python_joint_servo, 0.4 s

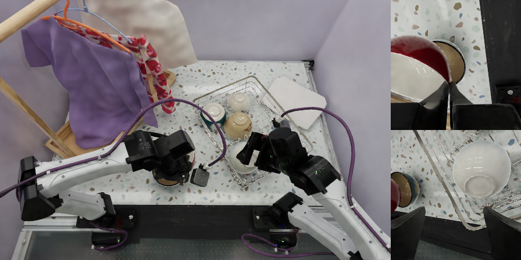R joints 34 37 45 -53 5 44, 160 -182 187, 62 32 -71, -5 -89 -44, 84. L joints -67 75 68 -63 4 37, 110 68 172, 6 -34 -94, -96 24 -15, 4. Camera -164 0 952, 48 0 -87, 0 -100 0
right.servo_j([0.598, 0.648, 0.779, -0.923, 0.086, 0.775])
right.gripper.move(0.084)
left.servo_j([-1.165, 1.308, 1.180, -1.091, 0.074, 0.654])
left.gripper.move(0.004)

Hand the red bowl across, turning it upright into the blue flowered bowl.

right.servo_j([0.697, 0.663, 0.749, -1.005, 0.337, 0.898])
right.gripper.move(0.085)
left.servo_j([-1.236, 1.386, 1.227, -1.283, -0.106, 0.658])
left.gripper.move(0.000)
